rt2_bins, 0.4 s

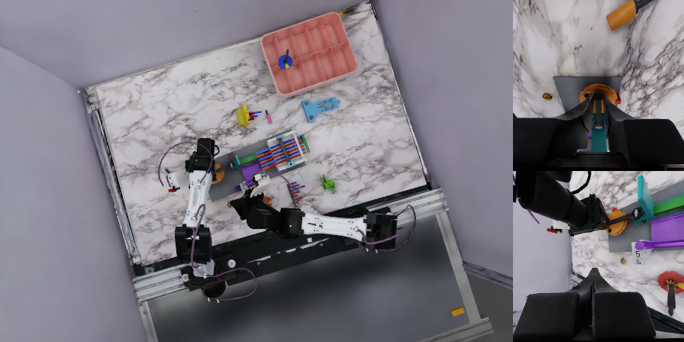R 219 131 174, 67 52 -52, 2 -72 -69, 0. L 339 211 54, -4 32 -95, 100 9 -1, 16. Camera 228 49 1462, 5 -1 -100, -29 -96 0

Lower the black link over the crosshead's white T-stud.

0 128 128 128 128 128 128 255 128 126 128 128 128 127 255
